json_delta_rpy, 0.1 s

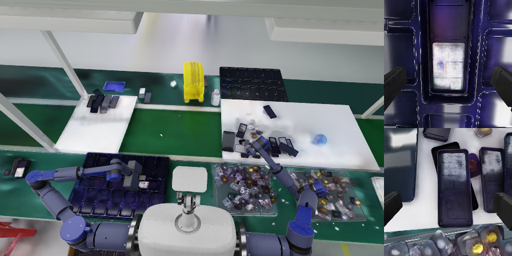R 574 -321 145, 52 -11 -85, -11 -99 6, 82. L 330 305 88, 2 -26 -97, -100 -2 -1, 73. Camera -83 -14 1308, 56 3 -83, 6 -100 1

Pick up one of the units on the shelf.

{"right": {"position": {"x": 0.0, "y": 0.7, "z": 0.6}, "rotation": {"roll": -0.1, "pitch": 0.2, "yaw": 0.1}}}
